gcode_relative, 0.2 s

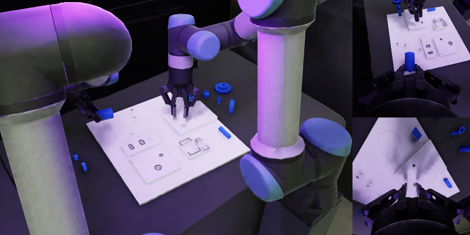R 440 -171 61, -19 17 -97, -77 -64 4, 27. L 568 61 94, -15 -46 -88, -95 33 -1, 30. Camera -272 427 835, 59 -48 -65, -63 -77 0

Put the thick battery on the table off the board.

T1 G91 G1 X-21.4 Y-17.1 Z-1.4 A1.3 B2.3 C8.5 S27.1
T2 G91 G1 X0.0 Y0.0 Z0.0 A0.0 B0.0 C0.0 S0.0
